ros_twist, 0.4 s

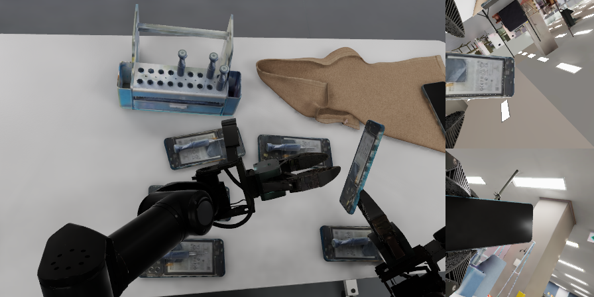R 392 -168 158, 74 55 38, 56 -20 -80, 74. L 430 -145 176, 13 -94 31, -56 19 81, 94. Camera 152 207 889, 38 -16 -91, -6 -99 15

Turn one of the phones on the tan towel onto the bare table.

right_twist: {linear: {x: 0.000, y: 0.000, z: 0.000}, angular: {x: 0.00, y: 0.00, z: 0.00}}
right_gripper: {position: 0.055}
left_twist: {linear: {x: 0.002, y: -0.043, z: 0.019}, angular: {x: 0.02, y: -0.03, z: 0.00}}
left_gripper: {position: 0.094}
